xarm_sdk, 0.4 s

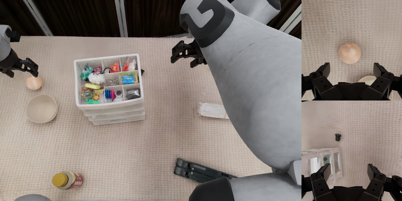R 540 -126 205, 6 42 -90, 4 -91 -42, 70. L 529 470 109, 0 0 -100, 4 -100 0, 85. Camera 147 -21 841, 36 1 -93, 2 -100 0
right.set_servo_cartesian([539.6, -125.7, 205.0, -154.9, -4.3, 0.6])
right.set_gripper_position(699)
left.set_servo_cartesian([529.3, 469.9, 108.6, 179.8, 0.0, 2.0])
left.set_gripper_position(849)

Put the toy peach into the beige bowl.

right.set_servo_cartesian([539.7, -125.6, 205.1, -154.9, -4.3, 0.6])
right.set_gripper_position(698)
left.set_servo_cartesian([534.9, 475.1, 66.0, 179.8, -0.3, 2.1])
left.set_gripper_position(848)
